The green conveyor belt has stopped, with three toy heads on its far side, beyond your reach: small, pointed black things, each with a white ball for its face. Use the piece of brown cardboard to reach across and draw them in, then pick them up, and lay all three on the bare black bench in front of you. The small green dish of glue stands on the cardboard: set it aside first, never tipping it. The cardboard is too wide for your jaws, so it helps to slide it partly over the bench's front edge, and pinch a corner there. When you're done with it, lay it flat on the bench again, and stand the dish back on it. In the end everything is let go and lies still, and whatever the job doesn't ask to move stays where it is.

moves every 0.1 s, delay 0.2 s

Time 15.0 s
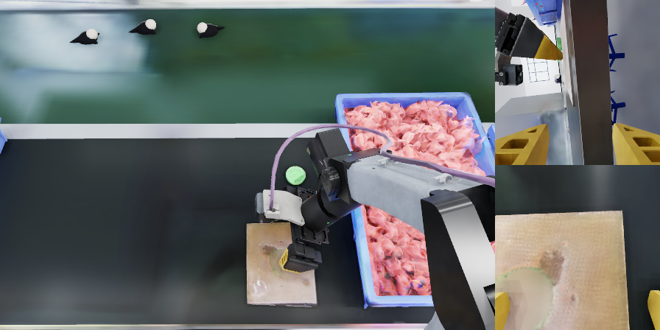C559 R514668312446583489499513599092 L505674269527521594492598481041

R499503469497499498500
R499503469497499498500
R500503470498499498500
R500503471498499497500
R500503471498499497500
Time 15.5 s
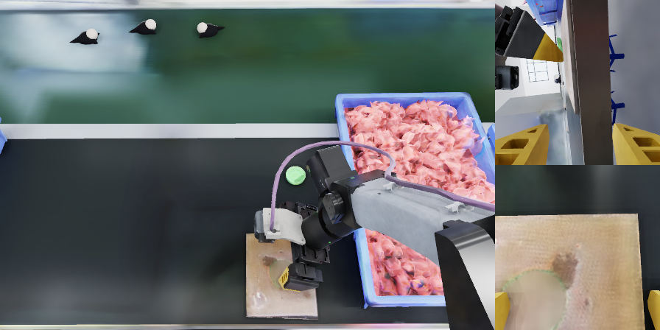C559 R514668303445583489497511599092 L505674269527521594493598480041

R500503472498500497500
R501503473498500497500
R501503477498500497500
R502503482498501496500
R503503489499501496500
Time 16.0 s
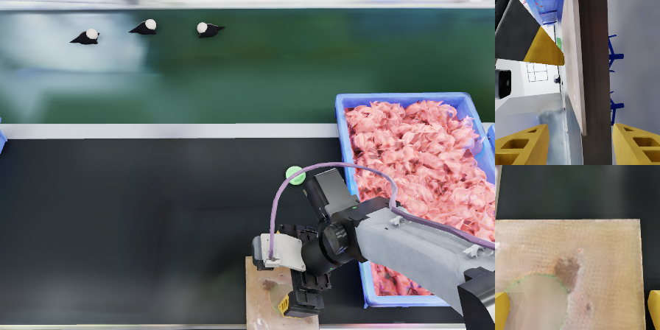C559 R512668292445582487494512599092 L505674269527521594493598480041

R503503494499501496500
R503495500503501498500
R502487505507501499500
R505468513509505499500
R510454520508509497500
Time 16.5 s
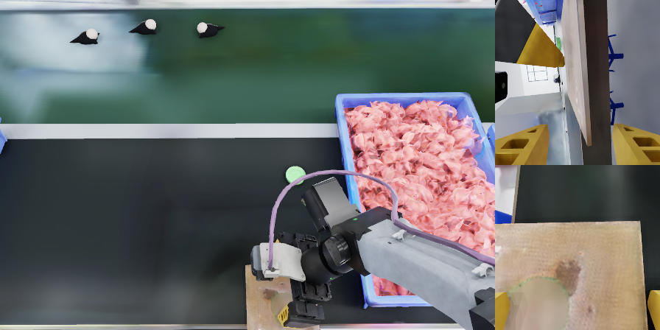C559 R512667289444582487494512599092 L505674269527521594493598480041

R518438529504514494500
R526427537501518492500
R540430538497521489500
R551439533494522488500
R563456530490521487500
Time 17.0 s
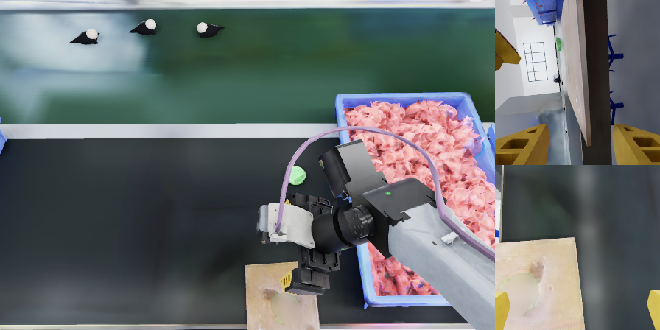C559 R515645302442582505507499600092 L505674269527521594493598480041

R570470529488520487500
R568480525488517488500
R562483521490513489500
R546487513492508491500
R534491508494505492500
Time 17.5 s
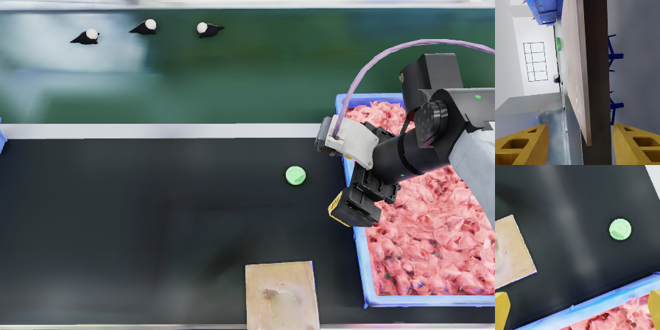C559 R537626321453587518537501593092 L505674269527521594493598480041

R520496499494502494500
R512499496495500495500
R509500496496499495500
R508500497497499496500
R508499498497500496500
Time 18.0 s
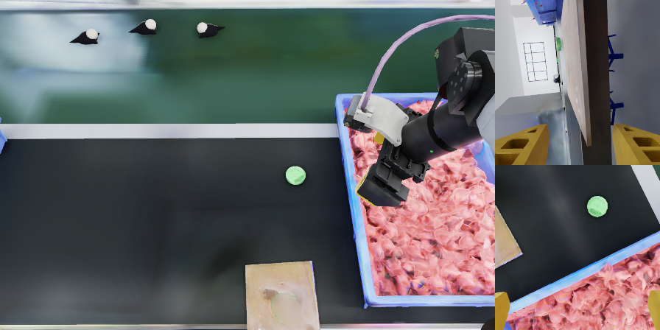C559 R546623325458589517543503590092 L505674269527521594493598480041

R507499499498500496500
R506500499498500496500
R504501498498500497500
R503501499
hold
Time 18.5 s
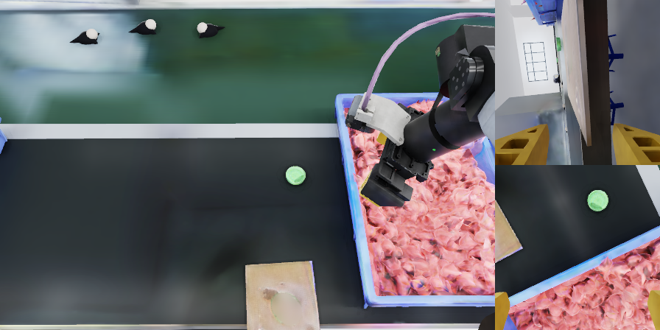C559 R547623325461591515543503590092 L505674269527521594493598480041

hold
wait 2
L503501502500500499500
L506502505500501498500
L507502507
L508501509
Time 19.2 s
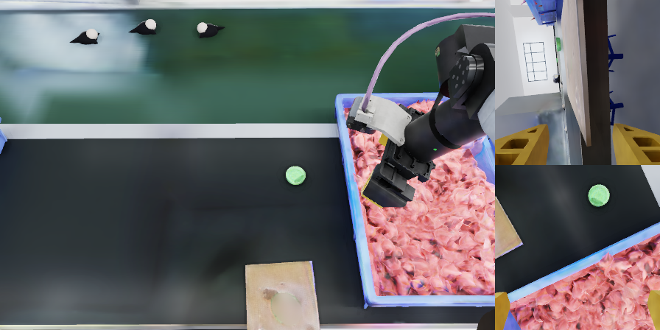C559 R548623324462591514543504590092 L505674269527522594494598479041

L510499508
L511499507502502500500
L511499507502502500500
L511498507503502500500
L508498507504503500500
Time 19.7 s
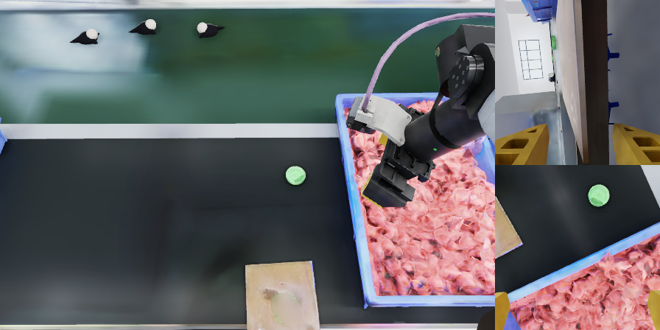C559 R548623324462591514543504590092 L506676272526524594495597477041

L506497506504503501500
L505497504504502500500
L507496502504502500500
L507495501504502499500
L507495501503502499500
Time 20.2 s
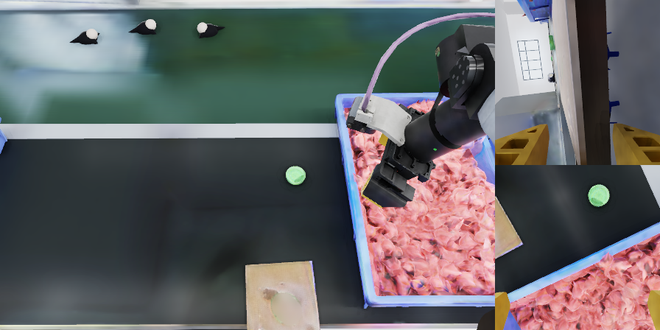C559 R548623324462591514543504590092 L505676274525524594493597477041

L507495501503502499460
L506495501503502498460
L504496501503502499482
L501507499
L499509499497499502500
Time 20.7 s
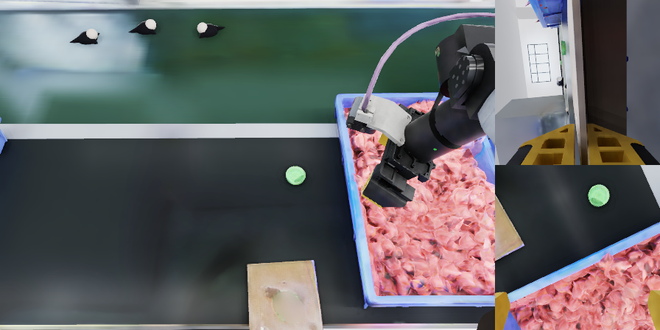C559 R548623324462591514543504590092 L508673275529518594495598482004

L498509499497498502500
L498495499497499502498
L499482499497499502498
L498465502495498502498
L496452506495498503498
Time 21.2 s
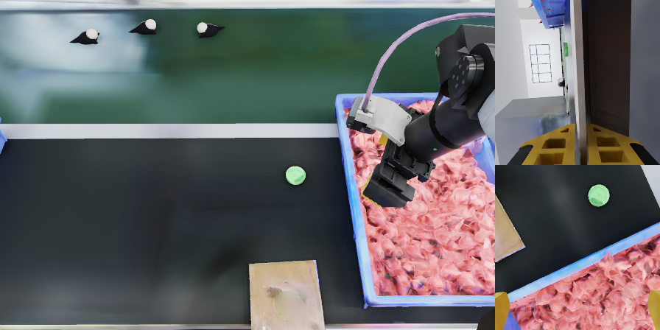C559 R548623324462591514543504590092 L508672275529518594496598482003

L491452512497498505498
L486457519500498508498
L484471519503498510498
L485480516504499510498
L490487510506500508498
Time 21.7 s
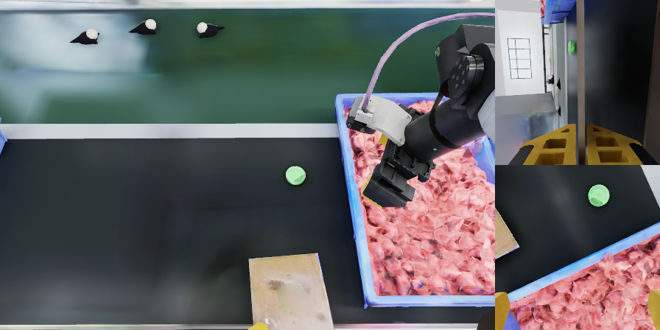C559 R548623324462591514543504590092 L508659276527530592500595469003

L492490508506500506498
L494490506506499503498
L495490505506499501498
L495490505506499499499
L495490505505499499498
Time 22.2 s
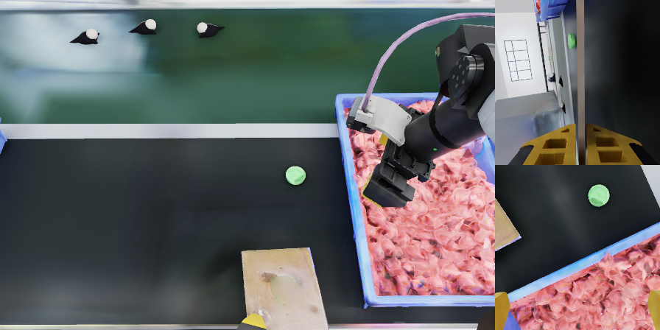C559 R548623324462591514543504590092 L506657278524533591491595468003

L496490505505499498498
L497490504505499498498
L498492503504500498498
L499495502503500498498
L500497501
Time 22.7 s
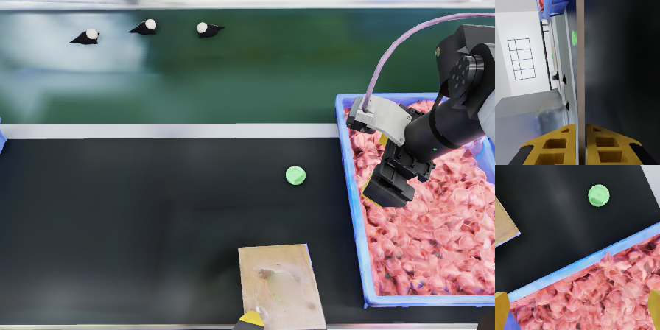C559 R548623324462591514543504590092 L505656279523530592491595471003

hold
hold
hold
hold
L500495503498500498498
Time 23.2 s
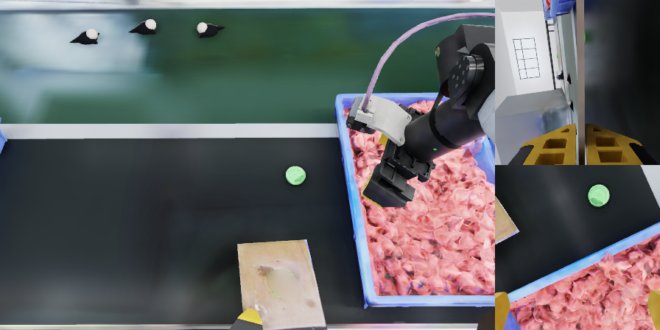C559 R548623324462591514543504590092 L505654280524528593492596474003

L500489507497500496498
L496481515497500496498
L495478521497500497498
L489477530497501501499
L486477535496502504499
L484478541495503506499
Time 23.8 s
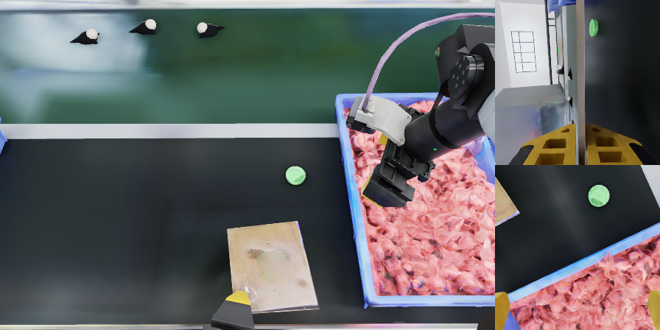C559 R548623324462591514542504590092 L500647287521527594499596472003

L486478545495504508498
L488482549496505508498
L491485550497507508498
L494488552498508506499
L496488554499509503499
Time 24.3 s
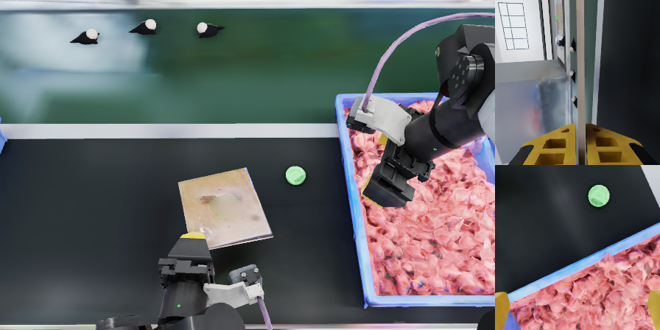C559 R548623324462591514542504590092 L482639308505533594500595467002

L494490560501508500499
L491492567503507499499
L488492573505506498499
L486487577508505497499
L486477581512505495498
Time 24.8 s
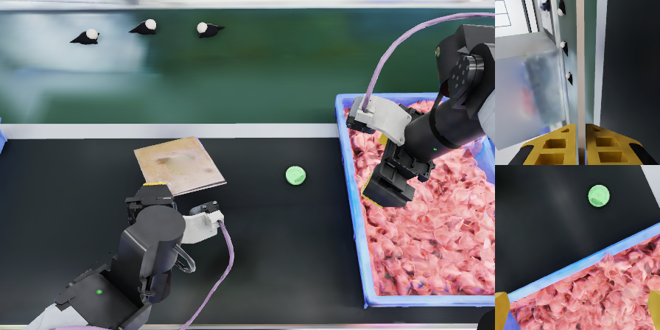C559 R548623324462591514542504590092 L462645329487542590497590457003

L484473584514504495498
L482474585515503497498
L479478584514502498498
L477481583513501499498
L474482583512501500498
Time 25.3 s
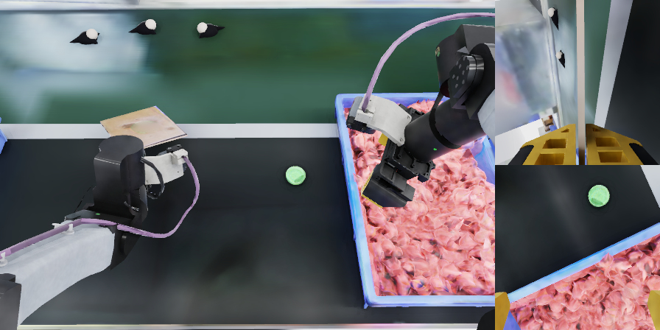C559 R548623324462591514542504590092 L443650356474544586502589455003

L473484583511500501498
L471488583510500501498
L471492582509499502498
L470496580508499502498
L471500575505499502498
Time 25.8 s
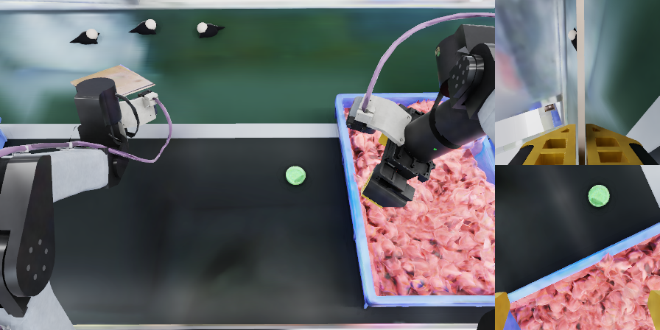C559 R548623324462591514542504590092 L424649385462539584507592461003

L472503570504499502498
L475509564502499502498
L476515560500499502498
L481522554498500502498
L483527549497500502498
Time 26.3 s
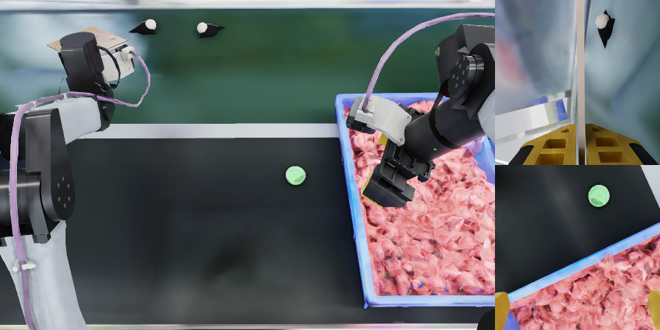C559 R548623324462591514542504590092 L407648412453533582510594467003

L489525540498502502498
L494522535499503501498
L499513526500504501498
L502503522502504502498
L504501515502505502498
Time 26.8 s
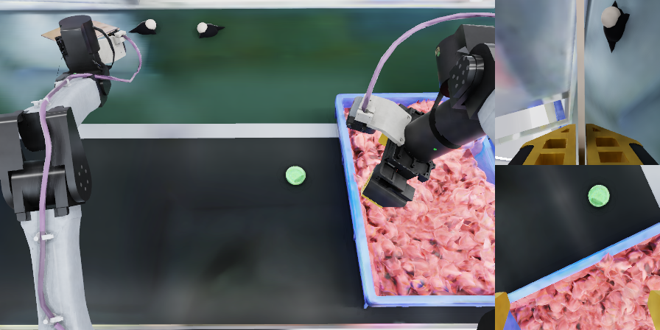C559 R548623324462591514542504590092 L399654427449534579511594466003

L505502512503505501498
L506507510502505501498
L506508510502505501498
L506507510502505501498
L506506510502505501498
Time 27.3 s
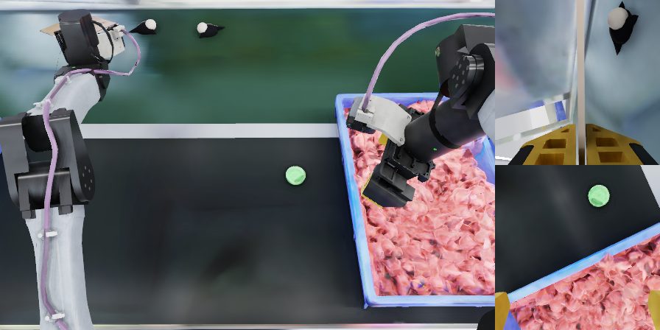C559 R548623324462591514542504590092 L398653430448534578511594466003

L506505509502505501498
L505501507503504501498
L505495506504503501498
L504491505504503501498
L503491504503502500498
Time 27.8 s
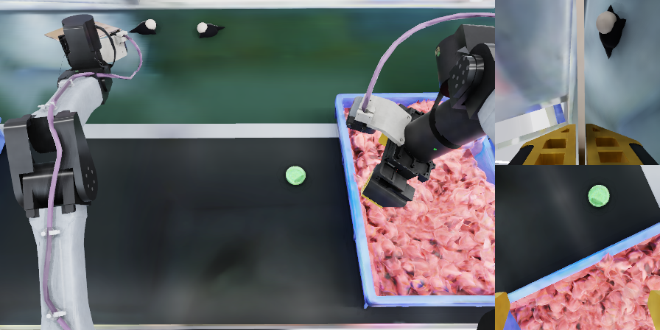C559 R548623324462591514542504590092 L398657431449535579509593465003

L502494502
L501497501
hold
hold
hold
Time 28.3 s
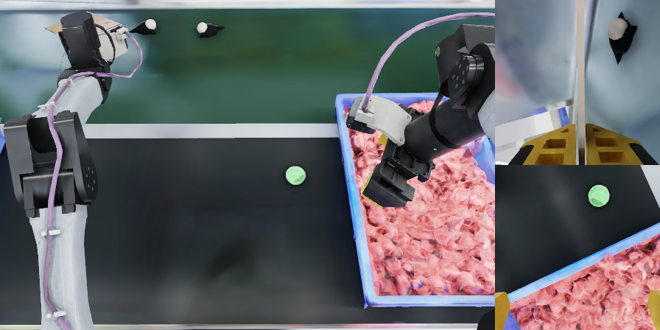C559 R548623324462591514542504590092 L399655432451532581508594468003

L499518500495500499498
L498536500490500498498
L497543501488500498498
L495549500485500497498
L494535500488500498498
L493516500492499498498
L494507498495499499498
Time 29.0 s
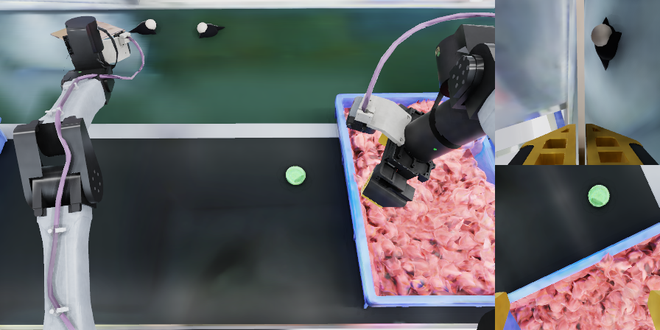C559 R548623324462591514542504590092 L399662434452536580509593463003

L496505497496499499498
L498509492493500498498
L499509488491500498498
L501503478487499497498
L503493469484499497498
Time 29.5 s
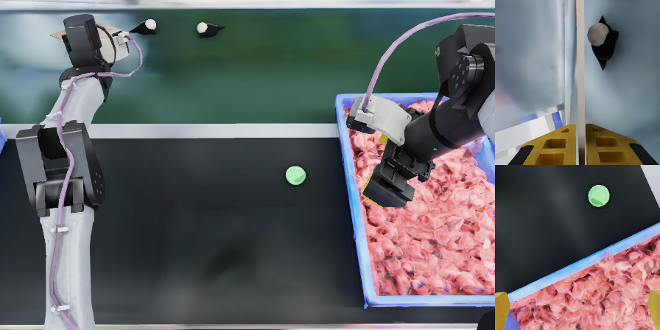C559 R548623324462591514543504590092 L398662435452538579509592462003

L506484453479499496499
L509482442476499495499
L510483437477499495499
L511486437480499495499
L512493440486499496498
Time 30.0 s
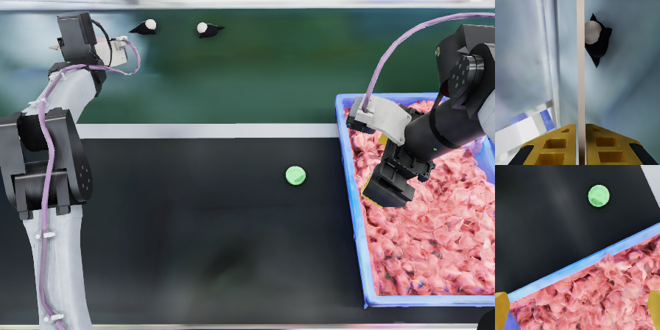C559 R548623324462591514543504590092 L400660423453551572511584447003

L512497443490499497498
L511499443494499498499
L510500445496498498499
L512500443497499499499
L513501443497499499499
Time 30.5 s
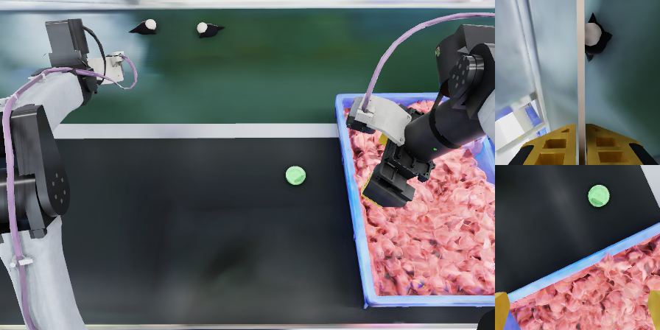C559 R548623324462591514543504590092 L403657403455561565514577438002

L514500446497499499499
L513499451
L511499460
L509498467
L506482480505499500499
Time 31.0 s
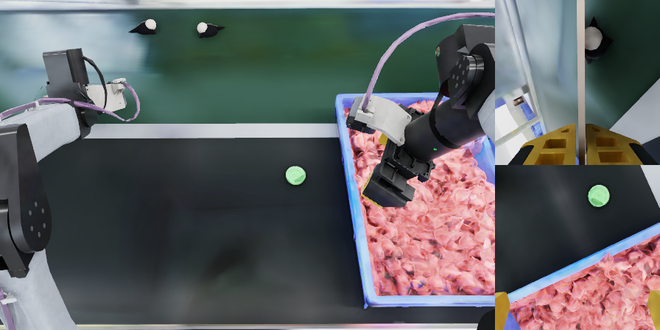C559 R548623324462591514543504590092 L407658385455562564514576437002

L504467489511499501498
L506456499517499503498
L509448509522499504498
L516461524521501504498
L521477534518502504498
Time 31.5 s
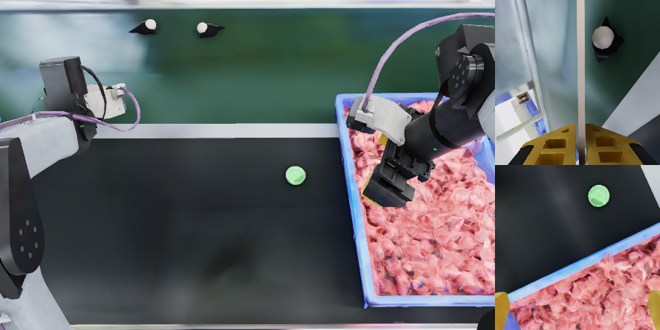C559 R548623324462591514543504590092 L408653382455556569513581443003

L526494550515503503498
L529509563513504503498
L532515567511504503498
L532512567511505503498
L530508563510504503498
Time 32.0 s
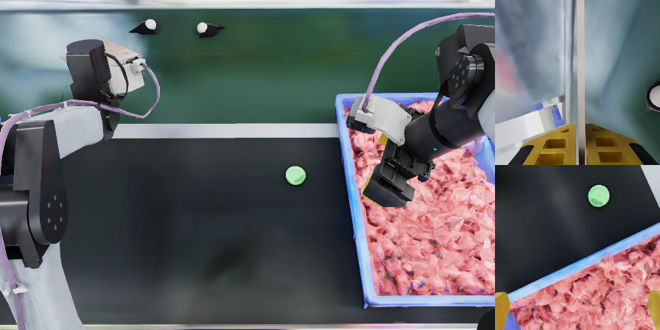C559 R548623324462591514543504590092 L418649403460540582508591460003

L527508559510504502498
L522514550506503502498
L519522544503502502498
L514522533501501501498
L510522525
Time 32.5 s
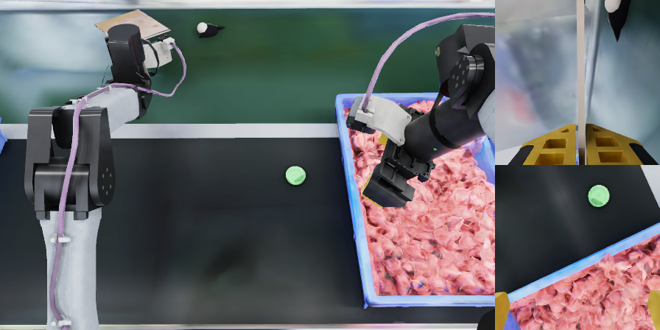C559 R548623324462591514543504590092 L429653431465526590503596473003

L507516514497500501498
L505508509497500501498
L504508503496500501498
L504509500496500501498
L504513498495500501498
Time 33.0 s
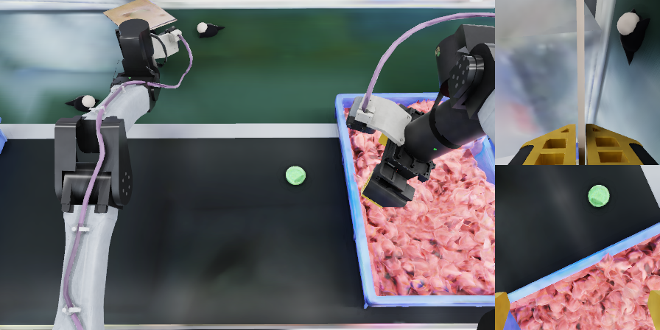C559 R548623324462591514543504590092 L431655441466521592503598479003

L503516497495500501498
L503516497495500501498
L504516497495500501498
L504516497495500501498
L503514498495499501498
L502513498496499500498
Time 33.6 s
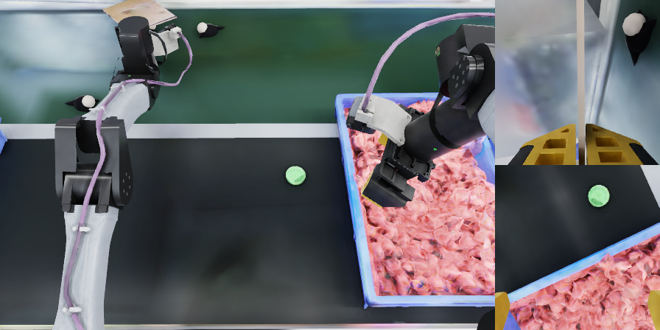C559 R548623324462591514543504590092 L431654441466521592503598479003

L500509498
L498503499
L497497500
L497497500
L497497500
